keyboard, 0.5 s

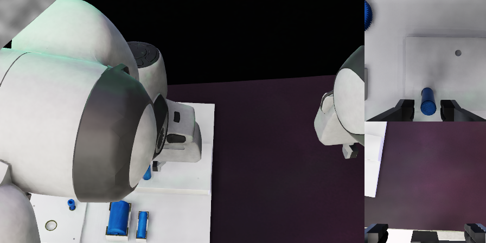R 272 665 478, 1 100 -3, 99 0 12, 78. L -67 907 612, 0 100 -1, 100 0 -5, 27. Camera 968, 0 79 62, 100 0 0

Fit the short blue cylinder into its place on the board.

L> f19 x1
